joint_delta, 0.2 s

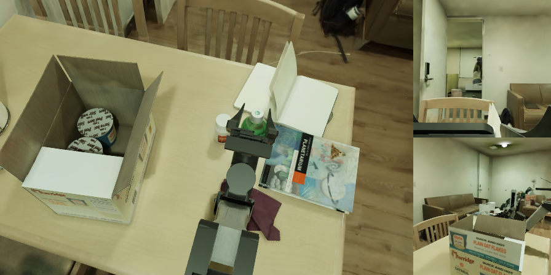R joints 1 130 72 80 0 0, 613 6 194, 92 1 39, 1 -100 -1, 59. Camera 145 0 814, 50 14 -85, 27 -96 0

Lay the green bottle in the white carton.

R501501500506501497457
